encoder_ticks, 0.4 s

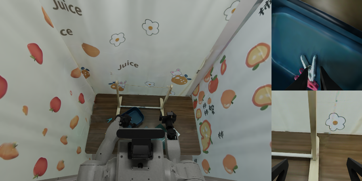R joints 31 -4 -2 126 -3 -26 1, 450 -234 159, 94 2 -34, 3 -100 1, 89. L joints -10 17 -19 -116 -69 -7 83, 399 93 49, 20 -28 -94, -82 47 -31, 19. Camera 45 13 1304, 47 2 -88, 2 -100 -1
2396,2006,2028,3480,2011,1758,2055,89,1934,2240,1832,731,1263,1972,2988,19

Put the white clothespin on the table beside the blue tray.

2396,2006,2028,3480,2011,1758,2055,89,1943,2238,1826,751,1264,1969,2975,19
